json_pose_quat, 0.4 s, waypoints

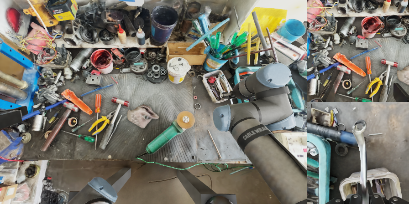R 528 -381 98, 11 -9 -99, -13 99 -10, 10. L 376 362 428, 49 -1 -87, 0 -100 1, 88. Camera 294 -10 795, 28 1 -96, 2 -100 -1
{"right": {"position": [0.528, -0.381, 0.098], "rotation": [0.052, -0.069, 0.995, -0.048], "gripper": 0.010}, "left": {"position": [0.376, 0.362, 0.428], "rotation": [0.007, 0.968, 0.000, 0.252], "gripper": 0.088}}

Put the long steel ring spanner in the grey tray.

{"right": {"position": [0.544, -0.377, 0.079], "rotation": [-0.004, -0.063, 0.997, -0.034], "gripper": 0.000}}
